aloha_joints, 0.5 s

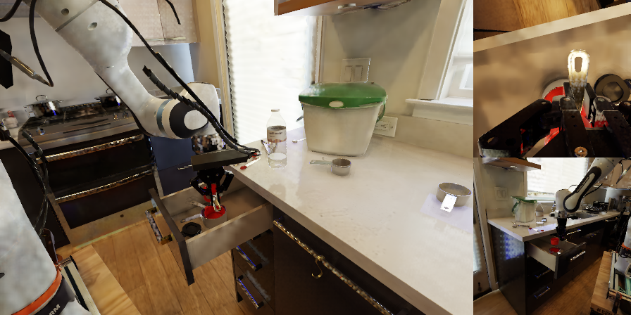R joints 1 1 0 -145 -6 144 -55, 442 1 -35, -6 -7 -100, -87 49 2, 16. Camera 80 -479 372, 64 65 -41, 69 -72 -8
[0.023, 0.023, 0.005, -2.532, -0.099, 2.507, -0.963, 0.18]

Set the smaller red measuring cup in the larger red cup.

[0.033, 0.177, -0.006, -2.521, -0.200, 2.631, -0.835, 0.00]
